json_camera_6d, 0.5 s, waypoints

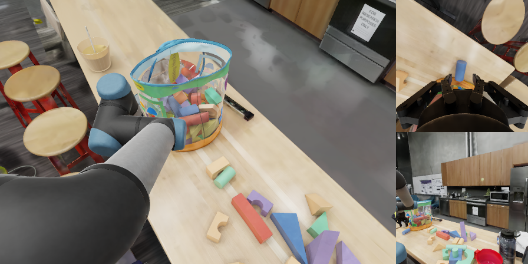R -190 27 868, 6 48 87, -89 -37 27, 56. Camera 790, 0 -62 -78
{"arm": {"position": [-0.190, 0.027, 0.868], "rotation": [-0.455, 0.793, -0.404, -0.888, -0.373, 0.268], "gripper": 0.056}}

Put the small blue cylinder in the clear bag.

{"arm": {"position": [-0.178, 0.060, 0.928], "rotation": [-0.590, 0.715, -0.375, -0.807, -0.503, 0.311], "gripper": 0.056}}
